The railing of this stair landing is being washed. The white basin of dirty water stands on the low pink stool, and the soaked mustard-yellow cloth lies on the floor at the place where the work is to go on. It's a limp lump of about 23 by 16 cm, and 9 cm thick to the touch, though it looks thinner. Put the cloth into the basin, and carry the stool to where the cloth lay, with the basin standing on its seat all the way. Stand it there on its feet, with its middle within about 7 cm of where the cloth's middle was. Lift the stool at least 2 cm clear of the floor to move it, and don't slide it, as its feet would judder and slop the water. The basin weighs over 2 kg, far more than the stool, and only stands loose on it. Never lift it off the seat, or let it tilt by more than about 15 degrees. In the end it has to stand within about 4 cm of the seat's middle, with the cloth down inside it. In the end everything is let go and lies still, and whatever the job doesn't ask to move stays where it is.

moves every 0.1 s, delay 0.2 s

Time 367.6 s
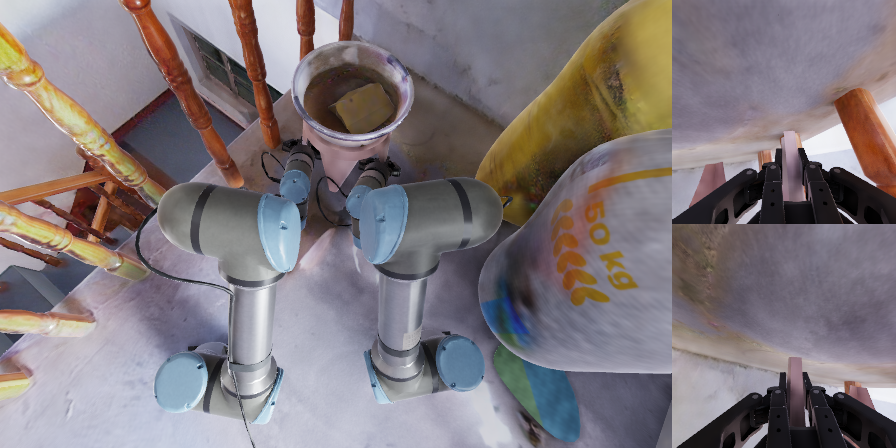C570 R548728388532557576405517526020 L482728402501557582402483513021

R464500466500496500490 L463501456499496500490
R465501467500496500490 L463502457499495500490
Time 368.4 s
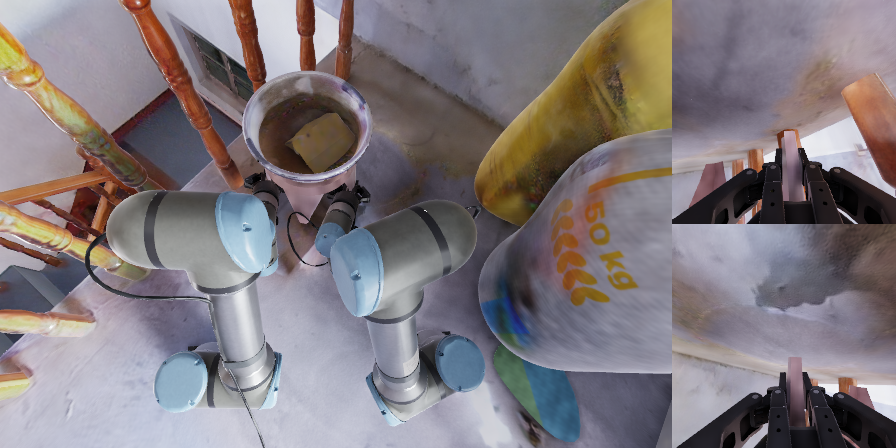C570 R521728366523557579403517516020 L454727373493556583401483503021

R477500482 L477502477
R479501484500498500490 L479502479500498500490
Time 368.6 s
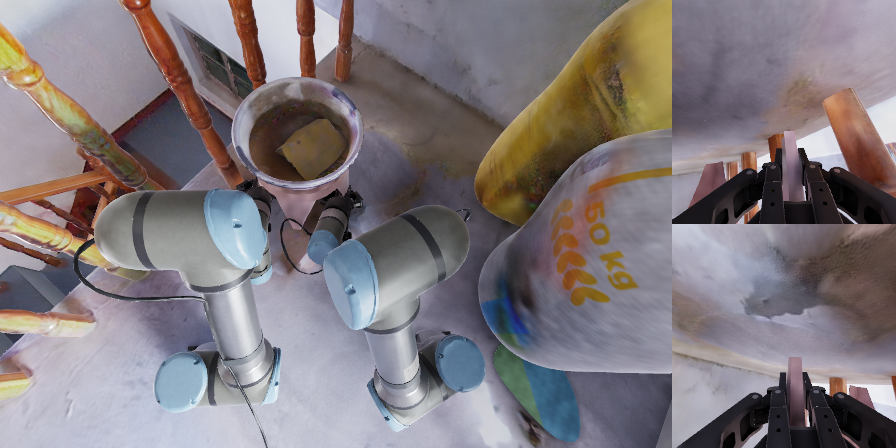C570 R516728362522556580403518514020 L449727368491556582401483501021

R484502488 L484504484
R487504490500498500490 L487505486
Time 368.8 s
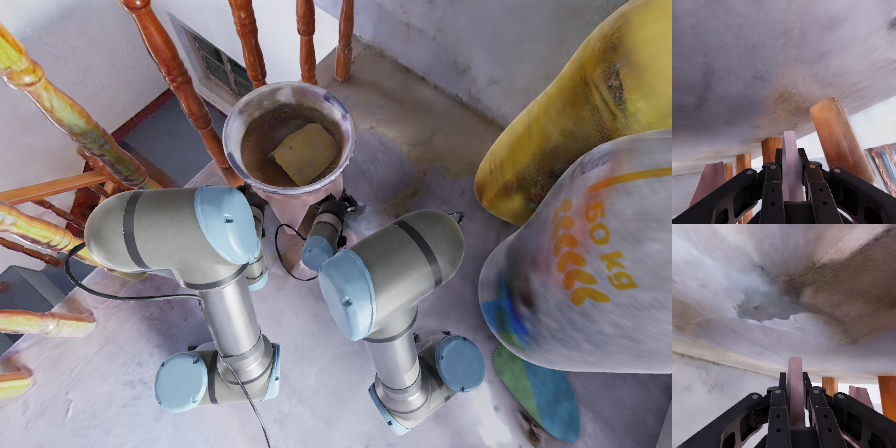C570 R512728359521556580402518513020 L445727364490556582401483500021

R492509493 L492511490499499500490
R495512495 L495514493
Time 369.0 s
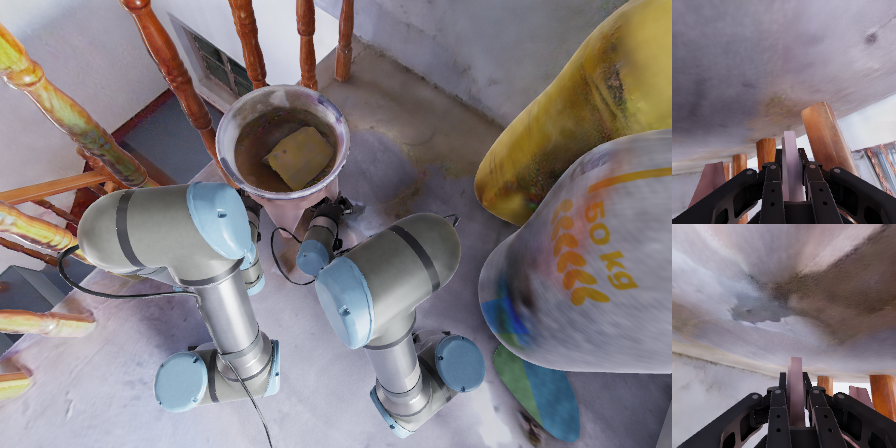C570 R509728358520556580402517512020 L442727362489556582401483499021

R498518497 L498520496
R499520498 L499522498
